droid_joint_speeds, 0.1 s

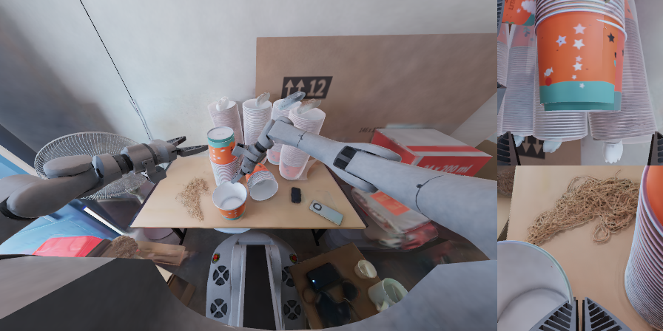R joints -14 -17 -63 -73 13 -48 62, 379 118 158, -8 56 -82, 98 -9 -15, 4. L joints 115 54 -39 -133 120 -23 14, 383 258 392, 84 -48 -26, 50 87 1, 119. Base. Camera -110 22 708, 74 2 -67, 1 -100 -1

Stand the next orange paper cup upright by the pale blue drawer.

[0.13, -0.03, -0.14, 0.00, 0.20, 0.02, -0.10, 0.99, 0.00, 0.00, 0.00, 0.00, 0.00, 0.00, 0.00, 0.00, 0.000, 0.000, 0.00]
